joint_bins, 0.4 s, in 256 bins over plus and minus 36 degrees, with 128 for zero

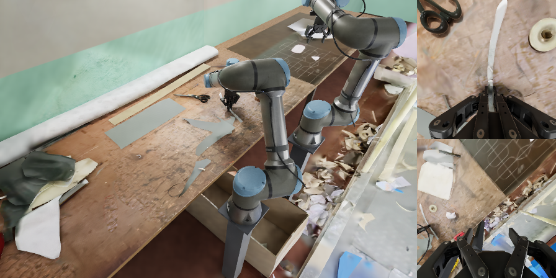R joints -133 -87 -88 -96 91 0, 246 -714 357, -1 0 -100, -70 -72 0, 87. L joints -126 -132 -80 -60 90 -13, 497 -228 14, 0 0 -100, -40 -92 0, 13. Camera -257 819 962, 48 -54 -69, -75 -67 0

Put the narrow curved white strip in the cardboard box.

128 128 128 128 128 128 255 128 140 134 111 128 128 0
